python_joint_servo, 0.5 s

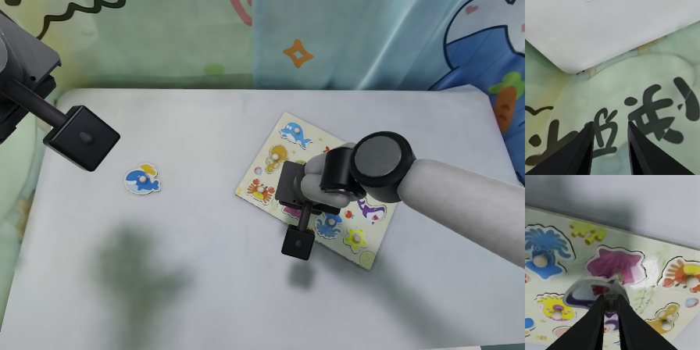R joints -65 45 -83 -91 -41 -22 -54, 422 -165 60, 10 -6 -99, 31 95 -2, 11. L joints -116 40 -105 -98 6 17 -69, 446 185 314, 21 37 -91, -87 49 0, 27. Camera 251 -48 607, 37 -7 -93, -5 -100 6
right.servo_j([-1.129, 0.789, -1.449, -1.592, -0.709, -0.389, -0.949])
right.gripper.move(0.011)
left.servo_j([-2.025, 0.691, -1.829, -1.705, 0.098, 0.301, -1.213])
left.gripper.move(0.027)

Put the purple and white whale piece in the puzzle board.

right.servo_j([-1.142, 0.854, -1.444, -1.476, -1.020, -0.685, -0.672])
right.gripper.move(0.000)
left.gripper.move(0.028)
